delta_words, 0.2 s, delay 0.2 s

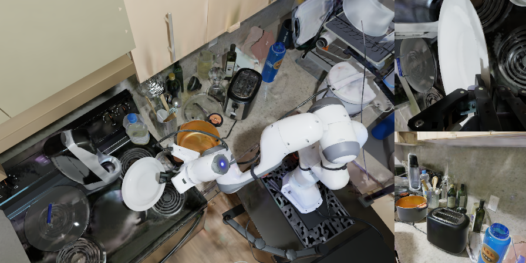R -137 1112 337, -65 76 7, 76 65 -1, 8. Camera 1344, 1 89 46, 100 -1 0

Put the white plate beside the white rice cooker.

R right 72 up 83 away 43 tipnear 3 cw 8 tipleft 1 close 8
